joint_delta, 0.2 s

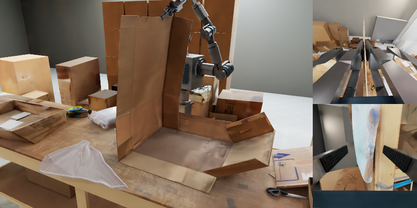R joints 50 -107 -68 -102 119 33 -40, 359 -362 51, 97 3 -22, -22 -4 -98, 92. L joints -76 105 9 -17 83 -100 137, 476 145 867, 91 15 -40, 22 -97 13, 4. Camera 1701 1195 862, -70 -63 -34, -67 74 0

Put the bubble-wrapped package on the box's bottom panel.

R521482479529576482414502 L500500500500500500500496
